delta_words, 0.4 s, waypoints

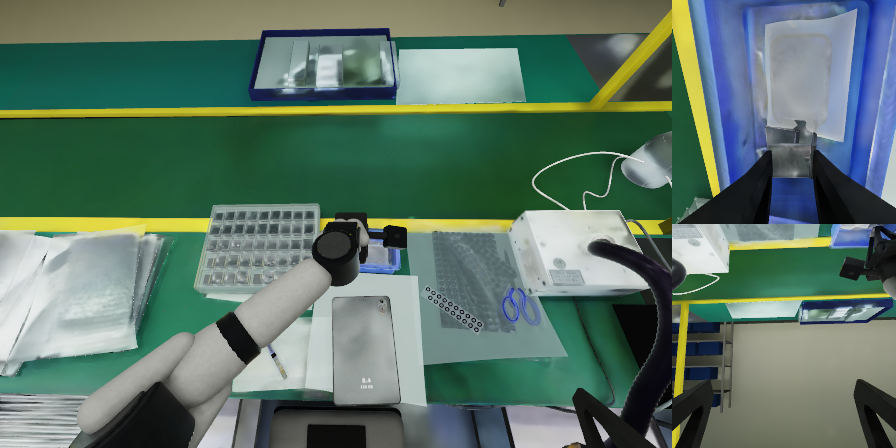R 236 272 -22, 4 61 79, -100 -1 6, 89. L 27 600 264, 14 97 19, -6 20 -98, 25. Camera 652, -2 88 47, 100 3 0

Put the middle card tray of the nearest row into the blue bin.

L right 3 down 15 away 1 tipleft 1 close 3
